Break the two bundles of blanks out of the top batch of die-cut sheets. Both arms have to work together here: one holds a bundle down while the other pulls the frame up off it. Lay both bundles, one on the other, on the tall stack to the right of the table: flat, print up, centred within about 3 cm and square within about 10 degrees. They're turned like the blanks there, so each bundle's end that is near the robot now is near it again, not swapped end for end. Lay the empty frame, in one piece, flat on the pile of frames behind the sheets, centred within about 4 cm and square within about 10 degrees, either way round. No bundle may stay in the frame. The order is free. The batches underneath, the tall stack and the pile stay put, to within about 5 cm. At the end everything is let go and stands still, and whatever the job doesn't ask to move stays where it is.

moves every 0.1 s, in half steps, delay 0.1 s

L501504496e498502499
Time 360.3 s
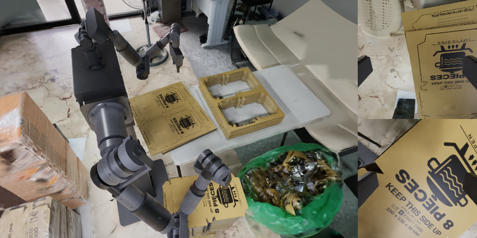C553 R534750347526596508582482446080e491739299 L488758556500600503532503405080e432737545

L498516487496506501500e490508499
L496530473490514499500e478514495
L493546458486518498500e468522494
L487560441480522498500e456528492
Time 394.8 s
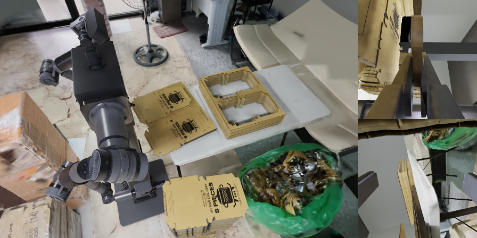C553 R470809367593516534480598509080e374723349 L420778486592501462501400500004e304714505

L507520483e512516483
L533566437501498503496e539548443
L568604379501496504496e576580407
L602598335497500501496e603588388
L615562325494506498496e612578395
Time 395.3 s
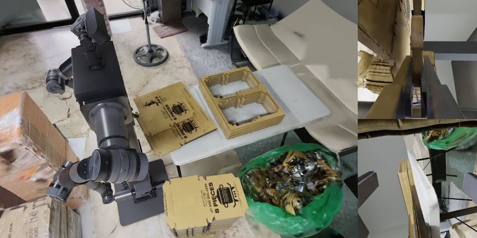C553 R470809367593516534480598509080e374723349 L428794467592504462504400498004e313723494

L591526374495506496496e583548430
L544502447e539520471
L513498492
hold
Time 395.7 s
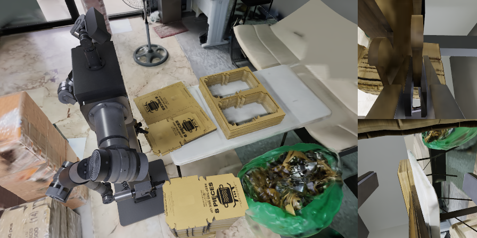C553 R470809367593516534480598509080e374723349 L442799446591502458502400501004e327733481

hold
hold
L502498501494500513514
L504496501488500525505
L499490502484500531505
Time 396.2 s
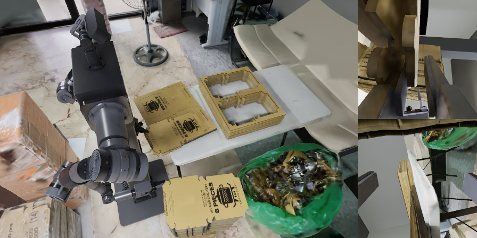C553 R470809367593516534480598509080e374723349 L443799447591507459509401504012e325732483

L497490501483500532507e455488574
L496490499485500533513e462498597
L496488494483504532510
L497486497484504531512
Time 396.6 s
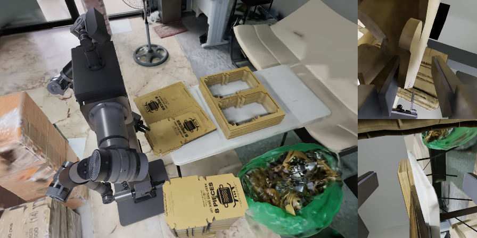C553 R470809367593516534480598509080e374723349 L444798448588524459534407517026e318730498

L497490497484504531510
L487490496490504518505
L478496497498504506500
L472500495
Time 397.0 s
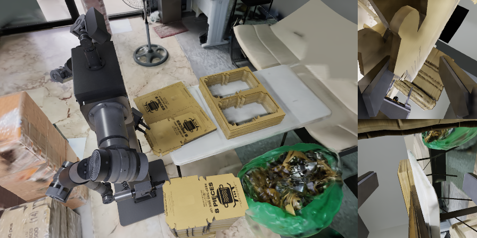C553 R470809367593516534480598509080e374723349 L442796448582535455549416524038e319733520

L472500495
L470502495
L470502495
L463470517499500502520
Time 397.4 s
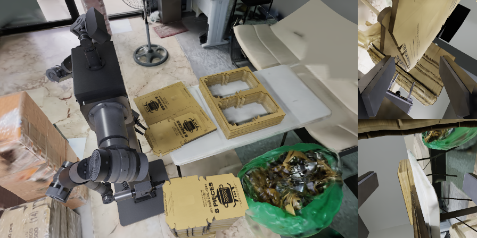C553 R470809367593516534480598509080e374723349 L436796446581536454550417525038e314729519

L452440537499500502520
L445430541500500500526
L447432542500500500521
L467462525499500502505e484462549
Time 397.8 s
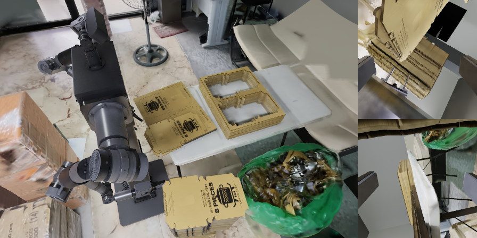C553 R470809367593516534480598509080e374723349 L428784453582535455549417525077e307719524

L483488513e496486532
L493500502
hold
hold
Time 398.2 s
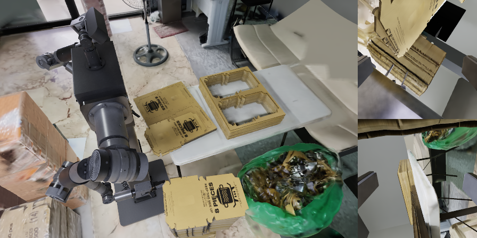C553 R470809367593516534480598509080e374723349 L426780455582535454550417525079e305715529

hold
R504496539499486496500e504508493
R510486633502456488500e518530476
R492474720503422478500e536552461
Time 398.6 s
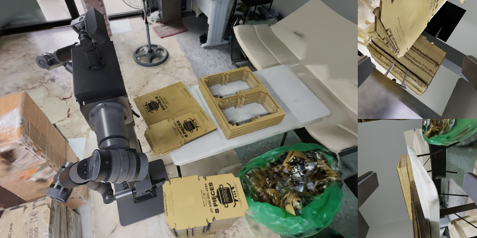C553 R471808375590514542482598507080e375724347 L425780455582535454550417525079e305715529

R452470745502406469500e549564451
R422482697499414470500e549558453
R432494615496442480500e536538467
R473500539497478491500e515516486
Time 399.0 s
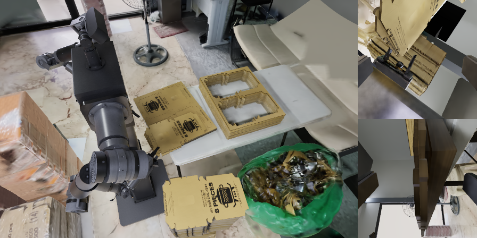C553 R460803419551500586498600501080e383734339 L425780455582535454550417525079e305715529

R499500504
hold
hold
hold
R500500500500500500460
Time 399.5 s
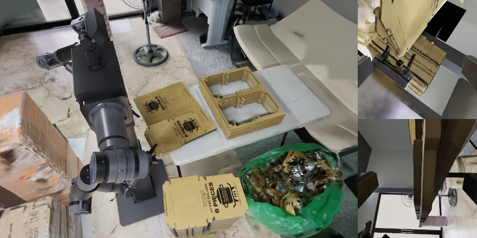C553 R458803421546499589501600500080e385736338 L425780455582535454550417525079e305715529

R500500500500500500460
R500500500500500500460
R500502500500500500460
R500500500500500500470
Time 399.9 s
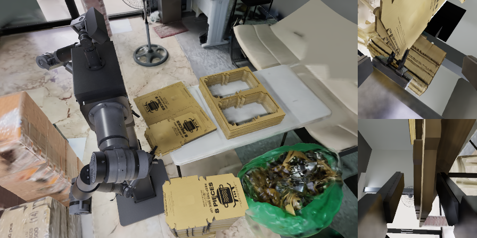C553 R458803421546499589501600500030e385736338 L425780455582535454550417525079e305715529

R500500500500500500491
R500500500500500500492
R500500500500500500492
R500500500500500500492
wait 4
R501486498
R501474498
R504448480
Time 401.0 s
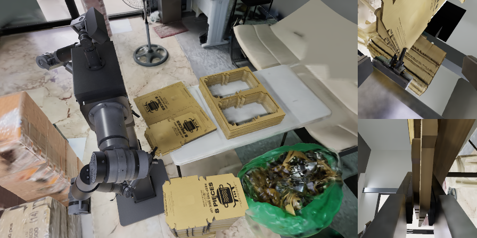C553 R458803421546500589500600500009e383735337 L425780455582535454550417525079e305715529

R508426463
R508420448e454462435
R509416440e459462426
R505416439
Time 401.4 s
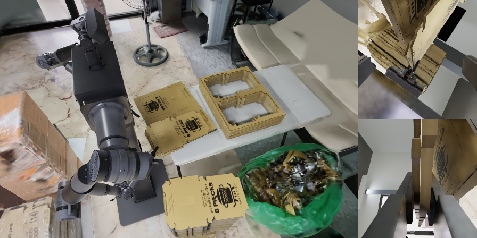C553 R460788413547500588499600500009e375728329 L425780455582535454550417525079e305715529

R508420435
R508418435
R510416436
R512416437
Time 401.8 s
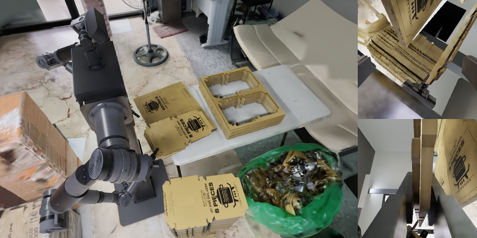C553 R463770400546500589500600500009e368719317 L425780455582535454550417525079e305715529

R511418439
R511414439
R510420438
R510420438
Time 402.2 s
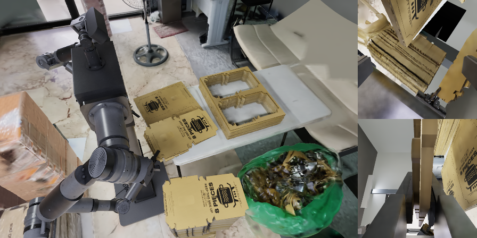C553 R466752387546500589500600501009e364710306 L425780455582535454550417525079e305715529

R512416437
R512416437
R511420439
R507436454
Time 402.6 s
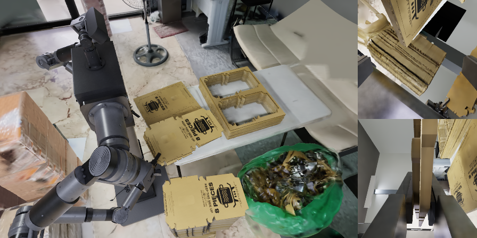C553 R469734373547499588500600501009e363701295 L425780455582535454550417525079e305715529

R505456466
R502478482
R499494496
hold
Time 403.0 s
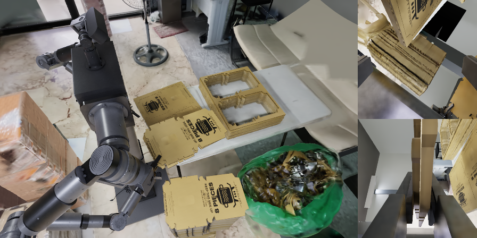C553 R470726367546500589500600500009e362695290 L425780455582535454550417525079e305715529

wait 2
R503508490e504504495
R512536464501504503492e509510490
R521566427501510504492e514518488
R532586393500516506492e519524485
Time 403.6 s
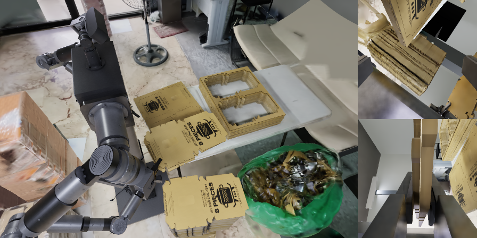C553 R472731362548500588499600501009e364696288 L425780455582535454550417525079e305715529

R538598363498522506492e525530481
R539596347497526501492e528532479
R537584346498528499492e528530479
R532568357498526499492e526528483
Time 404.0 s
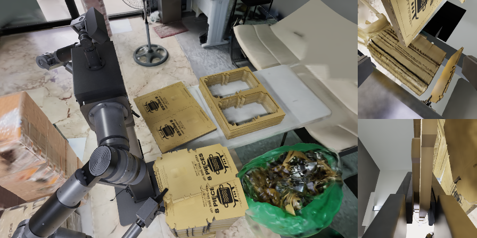C553 R479750333562502578496600501009e368702285 L425780455582535454550417525079e305715529

R522548381496522499492e521522486
R513526428496514499492e513512492
R505510472e506506496
hold
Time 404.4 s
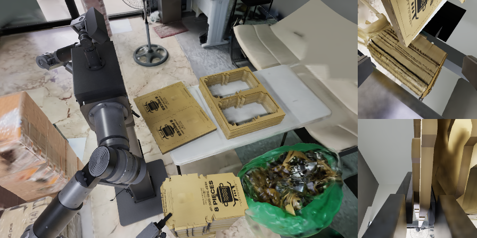C553 R483759312572503569497600500009e372705282 L425780455582535454550417525079e305715529

hold
hold
hold
R502496501498498514514
R504492501495500528500
